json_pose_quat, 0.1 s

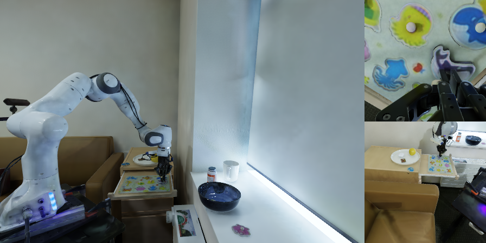R 591 -88 -9, -7 2 -100, 98 -20 -7, 11. Camera -204 -851 506, 79 60 -13, 61 -79 0
{"arm": {"position": [0.591, -0.088, -0.009], "rotation": [0.030, -0.774, -0.632, 0.022], "gripper": 0.011}}

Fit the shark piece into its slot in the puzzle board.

{"arm": {"position": [0.591, -0.087, -0.012], "rotation": [0.027, -0.773, -0.634, 0.024], "gripper": 0.000}}
